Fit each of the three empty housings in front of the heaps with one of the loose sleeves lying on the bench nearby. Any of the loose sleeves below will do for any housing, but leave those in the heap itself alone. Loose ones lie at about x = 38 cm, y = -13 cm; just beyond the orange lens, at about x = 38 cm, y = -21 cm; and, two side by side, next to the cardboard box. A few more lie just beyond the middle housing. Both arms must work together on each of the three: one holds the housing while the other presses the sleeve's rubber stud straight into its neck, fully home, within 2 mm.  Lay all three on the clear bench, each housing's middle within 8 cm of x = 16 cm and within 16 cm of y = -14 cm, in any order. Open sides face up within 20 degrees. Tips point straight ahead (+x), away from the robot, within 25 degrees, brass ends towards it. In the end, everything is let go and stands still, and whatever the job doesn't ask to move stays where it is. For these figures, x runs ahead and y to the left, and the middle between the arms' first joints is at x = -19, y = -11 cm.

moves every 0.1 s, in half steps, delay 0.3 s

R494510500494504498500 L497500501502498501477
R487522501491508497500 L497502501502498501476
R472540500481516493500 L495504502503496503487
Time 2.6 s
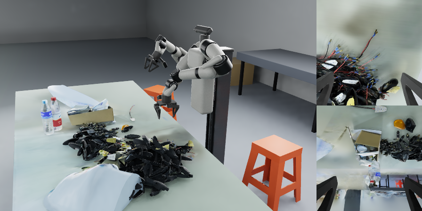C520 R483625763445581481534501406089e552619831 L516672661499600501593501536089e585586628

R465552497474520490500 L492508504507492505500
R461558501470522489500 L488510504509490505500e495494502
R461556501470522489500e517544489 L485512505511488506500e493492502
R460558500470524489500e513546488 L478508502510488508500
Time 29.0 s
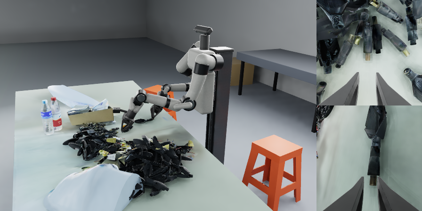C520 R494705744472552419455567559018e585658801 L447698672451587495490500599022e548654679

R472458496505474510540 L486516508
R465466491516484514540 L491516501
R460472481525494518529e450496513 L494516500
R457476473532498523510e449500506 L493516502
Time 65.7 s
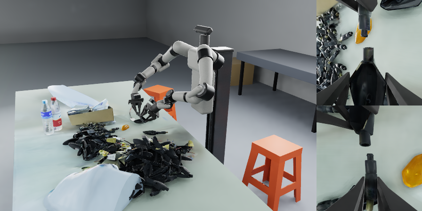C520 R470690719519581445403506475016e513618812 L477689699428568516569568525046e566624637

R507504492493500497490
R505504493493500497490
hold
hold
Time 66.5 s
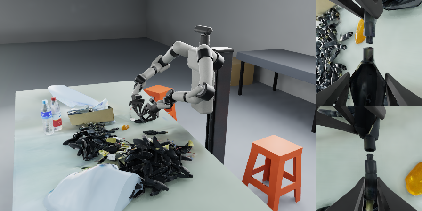C520 R471691717522578441404506472016e513620812 L477689699428568516569568525046e566624637

R499500497
R500500496498504499490
R502498488
R506500485
R509498482 L500502504
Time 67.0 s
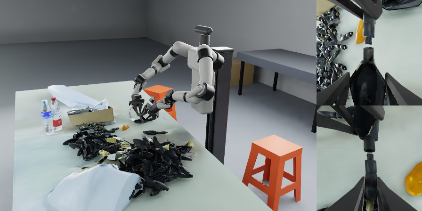C520 R471691717521577440404506473016e513620812 L477689699428567516569568525046e566624637

R508496479 L499502508
R508498484 L498500510
R509500486 L500500513
R513500483 L499500515
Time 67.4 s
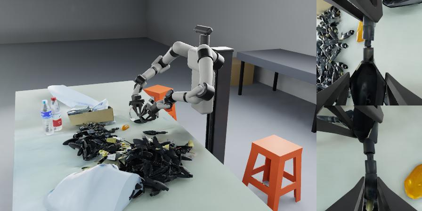C520 R471691715521577439403506475016e513621811 L477689698427567515569569525046e566624637

R515500482 L498500516
R516498485 L500498517
R516498487 L500496517
R515498488 L500496517
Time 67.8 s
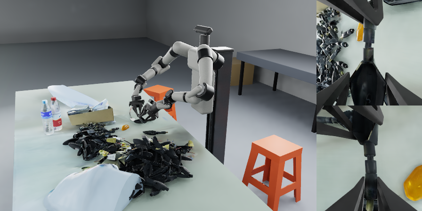C520 R471692714519577440403506476016e513622811 L476690698428568513569569525046e566624637

R515498488 L500496517
R514498492 L501496513
R512498496 L502496507
R510496497 L502496505
R507496503 L504496501
R507496505 L505496498
R504496506 L504498495
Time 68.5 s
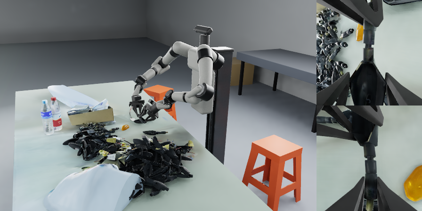C520 R471692714519578440403506476016e513622810 L476690698428568513569568525046e565624638

R500498504 L504500495
L504500495
L502500494
L502500494
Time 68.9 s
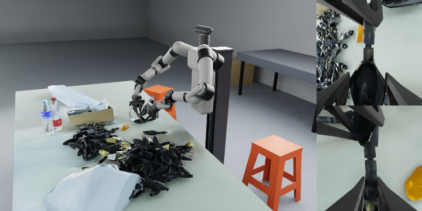C520 R472691714520577440403506475016e513621811 L477689698428567515569568524046e566624637

L504502495
hold
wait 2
R499500504
R497500507
